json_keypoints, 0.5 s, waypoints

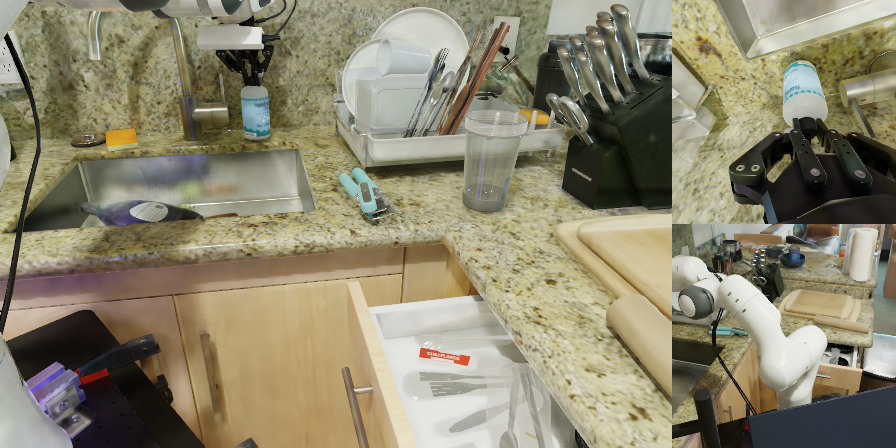R 715 541 143, 36 26 -90, -61 79 -1, 27. Camera 42 -425 364, 62 63 -47, 71 -70 0
{"arm": {"points": [671.8, 510.0, 250.4, 729.1, 522.8, 143.2, 700.3, 560.0, 142.5]}}

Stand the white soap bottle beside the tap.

{"arm": {"points": [673.9, 508.6, 244.5, 723.5, 531.0, 137.1, 711.4, 546.9, 136.7]}}
